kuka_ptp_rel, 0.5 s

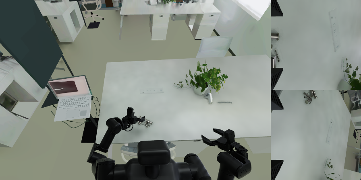R joints 26 -21 -75 -153 0 74 95, 272 -449 272, 75 31 -59, 39 -92 0, 108. L joints -25 28 -22 -114 63 66 20, 530 29 107, 60 -50 -63, -51 -84 18, 108. Camera -95 66 1234, 64 0 -77, -4 -100 -3

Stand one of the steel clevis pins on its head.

L: PTP_REL {A1 -14.19, A2 3.30, A3 -15.69, A4 9.59, A5 12.84, A6 0.25, A7 14.25}
